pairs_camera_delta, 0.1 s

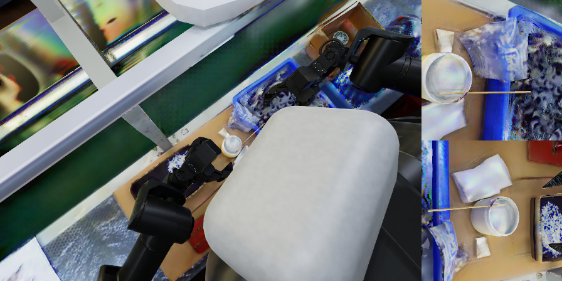R 203 -82 749, -46 53 71, -59 -78 20, 72. L 36 35 754, 52 -31 79, 68 72 -16, 92. Camera 852, 0 -22 -98

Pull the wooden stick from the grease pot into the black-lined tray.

R: position x=-22 y=+21 z=+0 rotation rx=+0.0 ry=-3.5 rz=-4.1 grip=-1 | L: position x=+0 y=+0 z=+0
